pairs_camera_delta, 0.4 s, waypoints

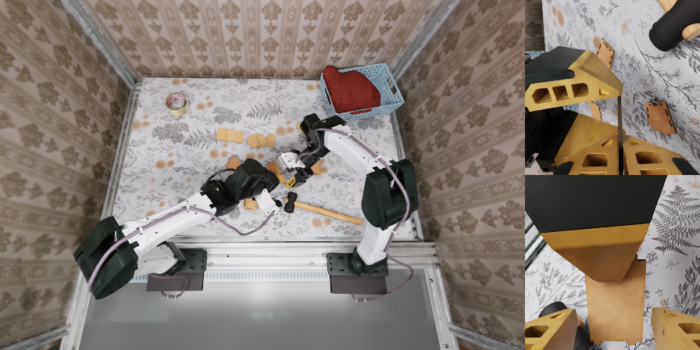R 72 10 769, -66 59 46, -47 -81 36, 46. L 41 20 743, 66 -13 74, -57 55 61, 2. Camera 850, 1 -33 -94

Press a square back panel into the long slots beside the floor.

R: position x=+40 y=-27 z=+6 rotation rx=-2.0 ry=+6.1 rz=+1.3 grip=+1 | L: position x=-50 y=+54 z=+20 rotation rx=-19.7 ry=-15.1 rz=-10.0 grip=-2
